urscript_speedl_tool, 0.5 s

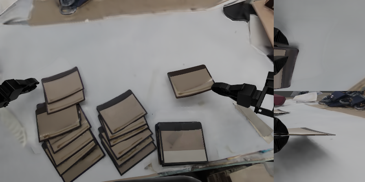R 338 616 332, -71 44 55, 39 90 -21, 3. L -488 673 379, 24 71 66, 67 -62 41, 21. Camera 720, 0 89 45, 100 0 0

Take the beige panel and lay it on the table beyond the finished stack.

speedl(in_tool([-0.002, 0.005, 0.005, 0.00, 0.00, -0.01]), a=5) # right
rq_move(255) # right
speedl(in_tool([0.000, 0.000, 0.000, 0.00, 0.00, 0.00]), a=5) # left
rq_move(196) # left
